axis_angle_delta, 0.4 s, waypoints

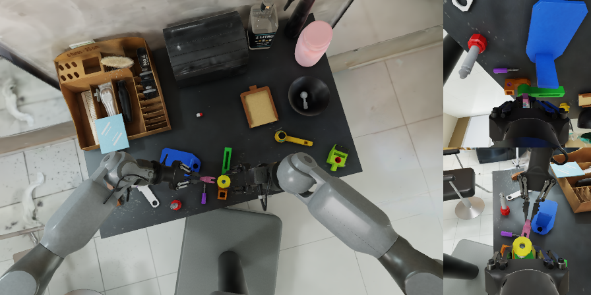R 436 96 125, -15 54 -83, 96 27 0, 41. L 434 180 102, 2 -71 -71, 100 2 0, 13. Camera 421 114 1150, 12 1 -99, 14 -99 1

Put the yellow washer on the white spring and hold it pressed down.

right position: 0.1 -0.2 -0.9; rotation: 0.98 0.03 0.19 0.4; gripper: 2.8
left gripper: 0.0
